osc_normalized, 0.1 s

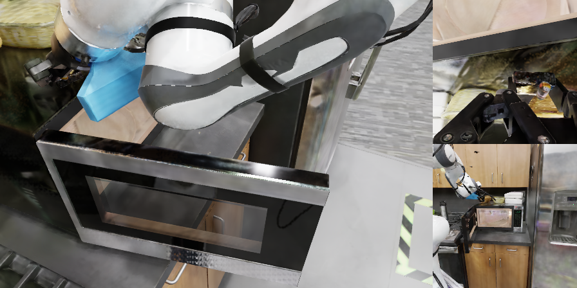R 697 324 368, 71 11 -69, -16 99 0, 43. Camera 145 453 705, 56 -45 -70, -63 -78 0

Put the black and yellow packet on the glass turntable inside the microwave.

[0.000, 0.000, 0.000, 0.000, 0.000, 0.000, 0.92]
